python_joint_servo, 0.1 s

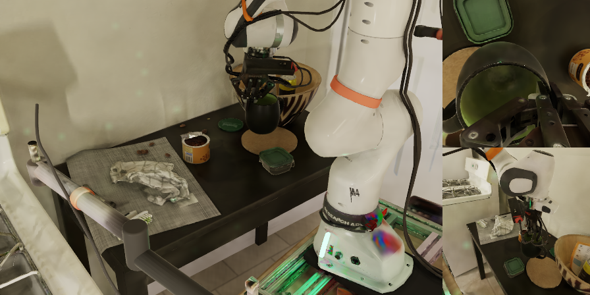R joints -21 0 -2 -140 12 143 2, 462 -177 178, 10 9 -99, 56 82 13, 8. Camera -427 846 871, 60 -61 -53, -72 -70 0
arm.servo_j([-0.364, 0.001, -0.041, -2.445, 0.209, 2.502, 0.030])
arm.gripper.move(0.008)

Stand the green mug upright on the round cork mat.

arm.servo_j([-0.405, 0.193, -0.074, -2.303, 0.254, 2.530, 0.079])
arm.gripper.move(0.001)
